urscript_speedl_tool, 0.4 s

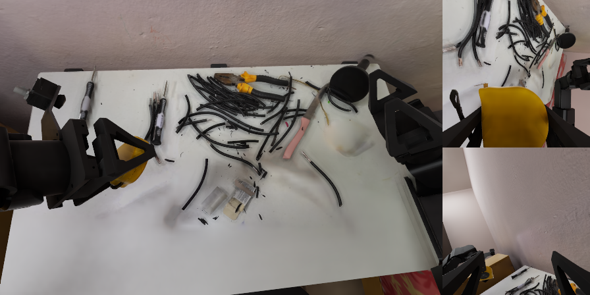R 257 280 198, -74 -52 44, 22 43 88, 79. L -86 335 102, 67 68 30, 65 -73 21, 62. Camera 459, 9 93 35, 100 -10 0

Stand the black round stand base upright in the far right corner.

speedl(in_tool([0.034, 0.059, -0.073, -0.68, -0.29, 0.65]), a=5) # right
rq_move(77) # right
speedl(in_tool([-0.035, -0.171, -0.097, 0.73, 0.34, 0.52]), a=5) # left
rq_move(101) # left
